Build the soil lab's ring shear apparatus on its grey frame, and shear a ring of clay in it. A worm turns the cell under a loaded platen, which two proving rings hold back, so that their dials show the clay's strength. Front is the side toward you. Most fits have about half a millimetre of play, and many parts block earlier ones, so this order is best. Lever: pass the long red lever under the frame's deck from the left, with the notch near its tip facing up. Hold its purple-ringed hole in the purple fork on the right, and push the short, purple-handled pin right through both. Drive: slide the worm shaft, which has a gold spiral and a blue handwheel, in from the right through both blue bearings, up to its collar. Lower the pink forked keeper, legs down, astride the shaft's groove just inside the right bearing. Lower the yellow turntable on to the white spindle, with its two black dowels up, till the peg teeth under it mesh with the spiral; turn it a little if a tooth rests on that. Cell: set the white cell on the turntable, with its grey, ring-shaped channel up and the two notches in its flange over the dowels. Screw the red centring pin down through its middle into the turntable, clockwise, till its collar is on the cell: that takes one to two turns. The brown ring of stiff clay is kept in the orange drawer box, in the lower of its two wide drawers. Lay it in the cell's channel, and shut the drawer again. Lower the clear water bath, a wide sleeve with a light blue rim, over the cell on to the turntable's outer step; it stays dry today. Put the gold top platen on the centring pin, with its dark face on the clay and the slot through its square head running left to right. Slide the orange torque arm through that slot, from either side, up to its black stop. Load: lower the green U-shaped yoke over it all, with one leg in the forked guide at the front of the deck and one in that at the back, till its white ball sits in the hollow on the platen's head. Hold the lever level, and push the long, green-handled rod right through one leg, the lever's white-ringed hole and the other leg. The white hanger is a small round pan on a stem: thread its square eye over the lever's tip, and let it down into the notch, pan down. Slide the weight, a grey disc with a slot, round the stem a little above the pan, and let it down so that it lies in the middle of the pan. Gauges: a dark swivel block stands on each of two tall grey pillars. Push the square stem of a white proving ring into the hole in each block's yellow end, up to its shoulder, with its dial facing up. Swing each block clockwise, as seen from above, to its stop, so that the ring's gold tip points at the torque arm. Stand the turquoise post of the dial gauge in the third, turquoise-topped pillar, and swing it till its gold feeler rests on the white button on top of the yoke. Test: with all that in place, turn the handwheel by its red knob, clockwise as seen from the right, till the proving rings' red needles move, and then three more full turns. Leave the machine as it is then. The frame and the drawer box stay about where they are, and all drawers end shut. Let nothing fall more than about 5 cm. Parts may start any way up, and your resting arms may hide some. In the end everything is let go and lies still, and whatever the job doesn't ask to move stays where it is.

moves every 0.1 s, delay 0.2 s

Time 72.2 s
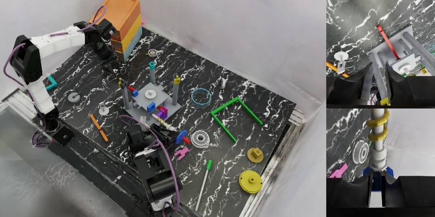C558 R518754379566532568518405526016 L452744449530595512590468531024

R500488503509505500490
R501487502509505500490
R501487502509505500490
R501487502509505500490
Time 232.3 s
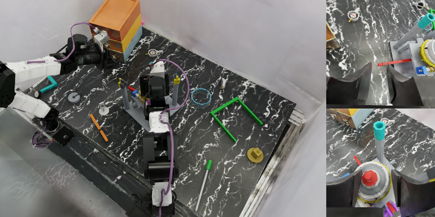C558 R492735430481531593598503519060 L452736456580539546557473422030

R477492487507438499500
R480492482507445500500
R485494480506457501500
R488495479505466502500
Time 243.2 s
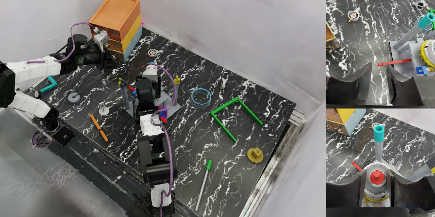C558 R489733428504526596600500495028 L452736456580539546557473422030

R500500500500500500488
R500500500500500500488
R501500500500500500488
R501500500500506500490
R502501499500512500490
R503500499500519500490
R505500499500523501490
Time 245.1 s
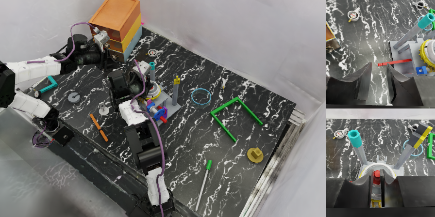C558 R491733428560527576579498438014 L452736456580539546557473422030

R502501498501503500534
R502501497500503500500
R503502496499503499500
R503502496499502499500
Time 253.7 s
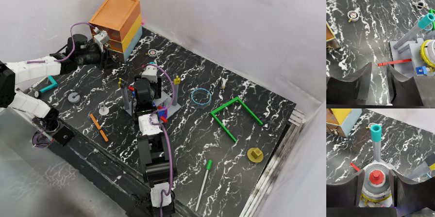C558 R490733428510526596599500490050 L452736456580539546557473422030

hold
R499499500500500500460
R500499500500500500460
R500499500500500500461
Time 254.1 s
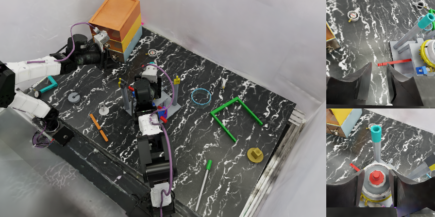C558 R490733429510526596599501490045 L452736456580539546557473422030

R501500499499501499487
R501500499499501499488
R501500500499501499488
hold
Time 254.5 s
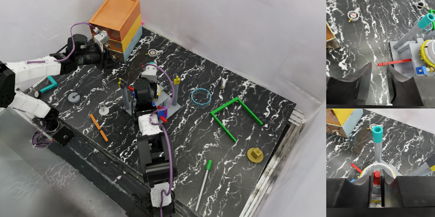C558 R489733429509525596600501491014 L452736456580539546557473422030

R502500499499507500490
R503500499499512500490
R504500499499519500490
R505501500499523501490
R506501500500526502490
R507501499501527503490
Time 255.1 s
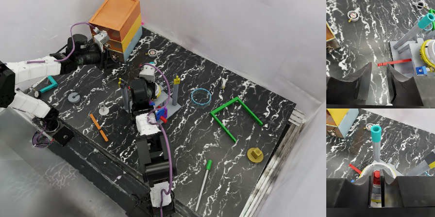C558 R489733428517526595599498483014 L452736456580539546557473422030

R508501499501528503490
R508501498502528503490
R507501498502526503490
R508501498503524503490
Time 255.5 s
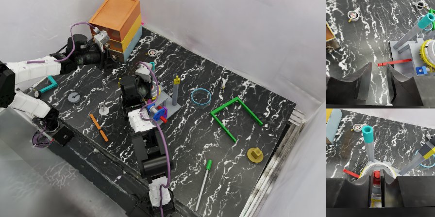C558 R490733428537527589593497463014 L452736456580539546557473422030

R507501498503518503490
R506501498503512502490
R505501499503508502538
R504501499502506501538
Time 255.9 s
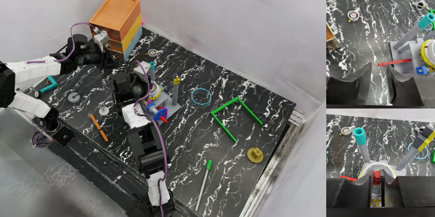C558 R490733428551527581585498447014 L452736456580539546557473422030

R504501500502505501534
R503503500501504500500
R503504500500503500500
R501505500
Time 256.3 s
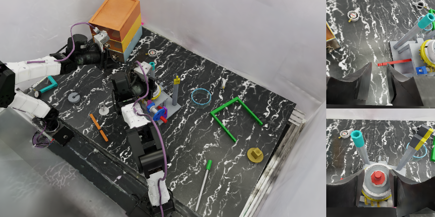C558 R491732428554526580583501444050 L452736456580539546557473422030

R500504500
R500503500
hold
hold
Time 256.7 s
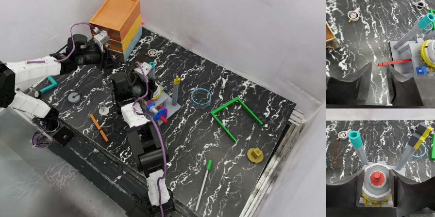C558 R492733428556526579581501442050 L452736456580539546557473422030

hold
R496493495 L494504510501495502511
R493484489 L488509520503490503511
R492476484498497500500 L477516537506482506528
R494468480497495500500 L467522551509475508520
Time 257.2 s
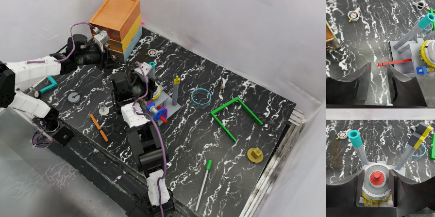C558 R491733428556526579581500442050 L452737456580539547558474423036

R505463475496489500500 L458527560511469511535
R512462474495483500500 L454527563512467512521
R519470473494475500500 L456520559513469512515
R526486471492470497500 L458515555513472511500
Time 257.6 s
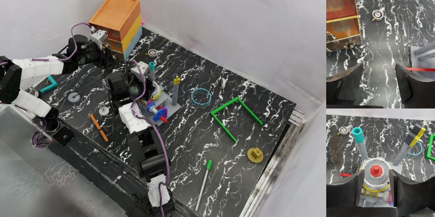C558 R489727423552529580584498446050 L444743469564542564575482437072

R534500473495463492500 L465509543512477509500
R534505478500457488500 L470505535510481507500
R527502483507453483500 L480500523508488505500
R518493489514451479500 L487497514506492503500
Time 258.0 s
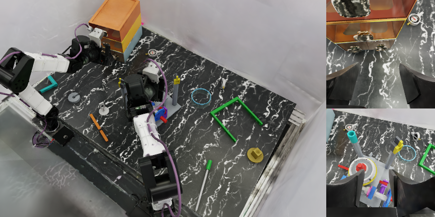C558 R500721414534533588594495465050 L434750483541542581590495457080

R503486493518448475500 L492496509505496502500
R494484492519446473500 L495497506504498502500
R489482491519447473500 L496499505503498502500
R487483488519448475500 L496500504502499502500
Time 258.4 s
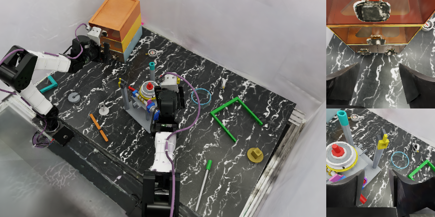C558 R513725409506528596598482499050 L431750486534539585593498464080

R489484486518454479500 L496501503
R493491485517459483500 L497501501
R498498485514467487500 L498501501
R501498486513473490500 L499502500
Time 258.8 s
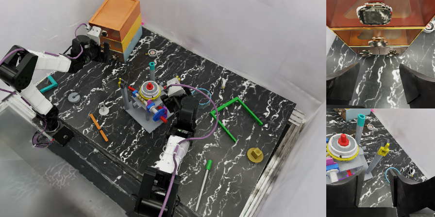C558 R516721407474517595588463531050 L430750487533538587594500465080

R496496488511480492500 L499502499
R491494490509485494500 L500502499
R489495492507489495500 L500502499
R491497493505492497500
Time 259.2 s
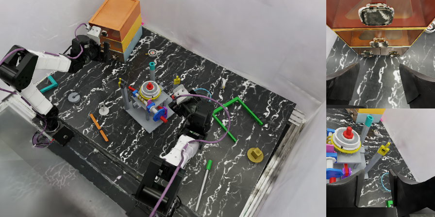C558 R519722405457512590578455543050 L430750488532538587594501465080

R494499493504494497500
R495500494503495498500
R496502494502496498500
R498503495501497499500
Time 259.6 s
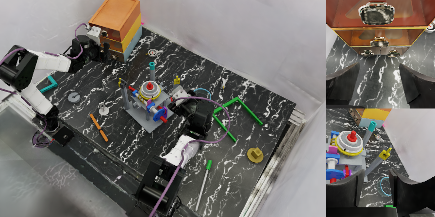C558 R517720405453510588574451546050 L430750488532538587594501465080

R498503496
R500501498
hold
hold
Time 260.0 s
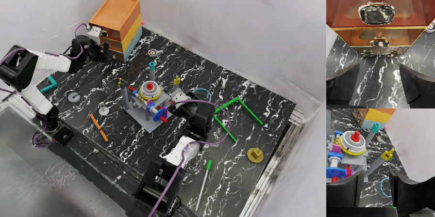C558 R517721404450509586572450548050 L430750488532538587594501465080

hold
L503500506
L506500513
L508499519
L511492524502499498500
L511484521504500497500
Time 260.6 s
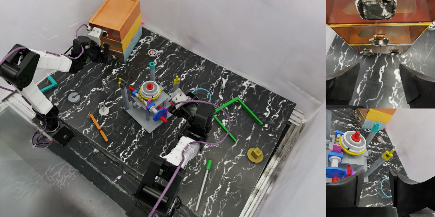C558 R516721403449509586572449548050 L430753488531541586594501465080

L511483519504500497500
L509484517504500497500
L508486515503500498500
L507487513503500498492
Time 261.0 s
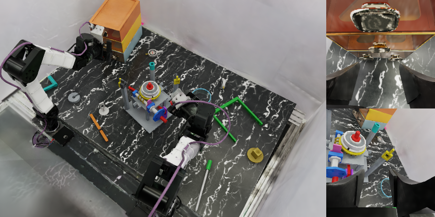C558 R517721403449509586572449548050 L432753493531541586594501466080

L506487511503500498492
L506487511503500498490
L506488512503500498495
L506487512503500498493
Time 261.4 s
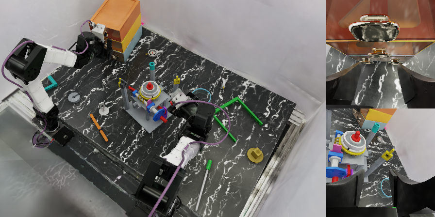C558 R517721403449509586572449548050 L432753495531541586594501466072

L506487512503501498495
L506486512503501498493
L506487512503501498495
L506487511503501498500
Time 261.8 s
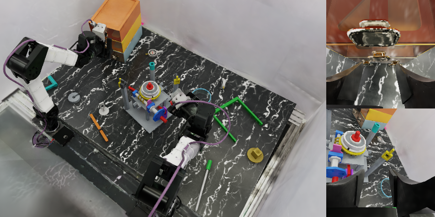C558 R517721403449509586572449548050 L433753496530541586594501466064

L505488508503501498500
L505488507503501498500
L505487507503501498500
L505487507503501498500
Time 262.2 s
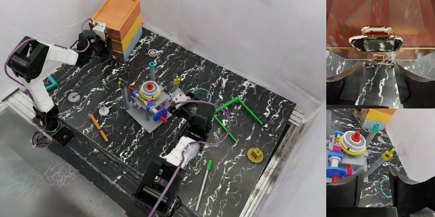C558 R516721403449509586572449548050 L433753497530541586594501467061

L504488506503500499500
L503492504
L501497502
hold
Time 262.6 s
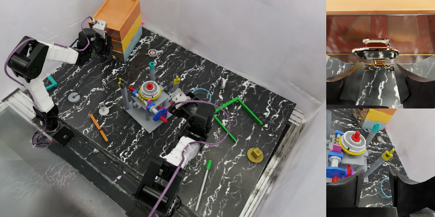C558 R516721403449509586572449548050 L434751499531538587594500466061

hold
hold
L501501499500501500460
L501501499500501500460
L501500499500500500460
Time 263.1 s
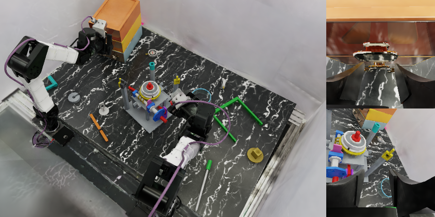C558 R516721403449509586572450548050 L434750499531538587594501466056

L500500499500500500462
L500501500500500500462
L499500500500500500462
L498501496
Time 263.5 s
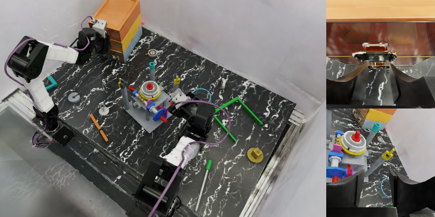C558 R516721403449509586572450548050 L434750499532538587594500466040

L498501492
L496501488
L494501484
L489501476
L486501468
L484501462
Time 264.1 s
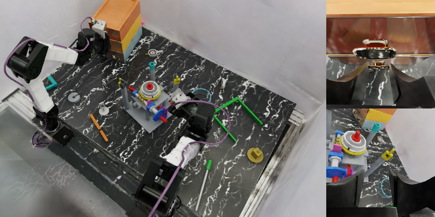C558 R516721403449509586572450548050 L434750498532537587594500466040

L484501459
L484501458
L484501458
L484501458
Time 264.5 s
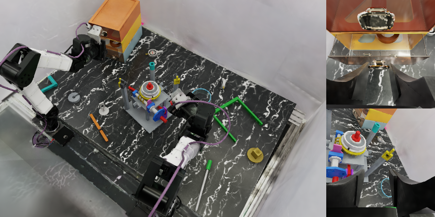C558 R516721403449509586572450548050 L430750488532537587594500465040

L484501458
L485501460
L487501464
L489501470
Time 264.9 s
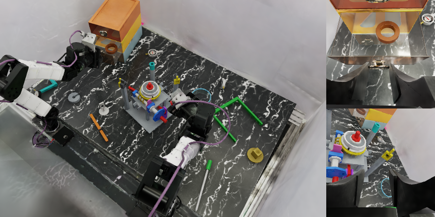C558 R516721403449509586572450548050 L426750477532537587594500465040

L491501475
L492501480
L493501483
L495501486
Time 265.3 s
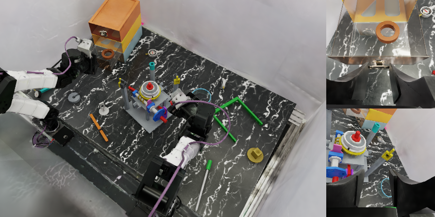C558 R516721403449509586572450548050 L423750469532537587594501465040

L495501487
L495501488
L495501487
L495501487
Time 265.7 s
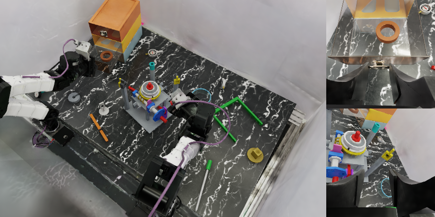C558 R516721403449509586572450548050 L421750465532538587594501466040

L496501490
L497501493
L498501496
L498501496
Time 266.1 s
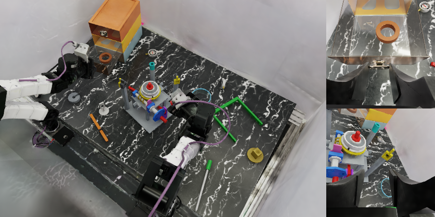C558 R516721403449509586572450548050 L421750463532538587594501466040

L498501497
L499501498
hold
hold
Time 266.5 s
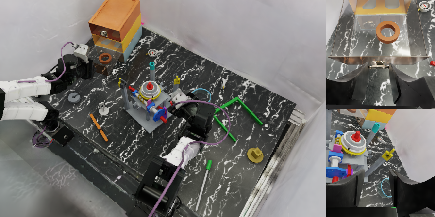C558 R516721403449509586572450548050 L420750462532537587594501466040

hold
hold
L499500500499500500517
L499500500499500500517
L499500500499500500517
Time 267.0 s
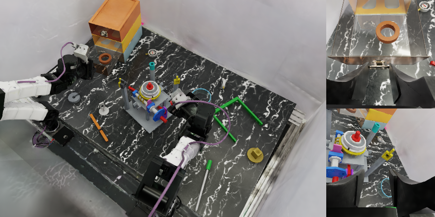C558 R516721403449509586572450548050 L420750462532537587594501466040

hold
hold
hold
hold
